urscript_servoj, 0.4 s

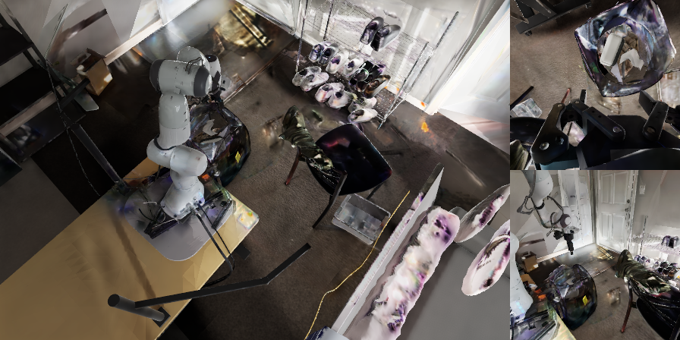R joints 17 16 8 -135 -7 151 54, 464 221 62, 0 0 -100, 38 92 0, 88. Camera -357 -661 1504, 38 29 -88, 61 -79 1
servoj([0.3032, 0.2749, 0.1318, -2.3603, -0.1159, 2.6415, 0.9431])
rq_move(1)

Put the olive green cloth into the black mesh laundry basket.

servoj([0.1312, -0.0410, 0.1180, -2.3983, -0.0088, 2.3741, 0.2249])
rq_move(0)
